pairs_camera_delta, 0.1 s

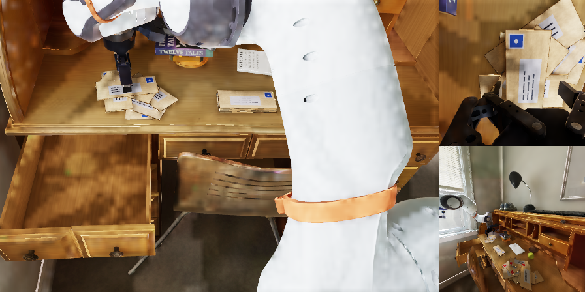R -247 -174 986, -8 63 77, 26 76 -59, 88. Camera 713, 11 -64 -76

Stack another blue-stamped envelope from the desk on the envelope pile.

position x=-1 y=+8 z=+14 rotation rx=+0.2 ry=+0.1 rz=+0.1 grip=+1
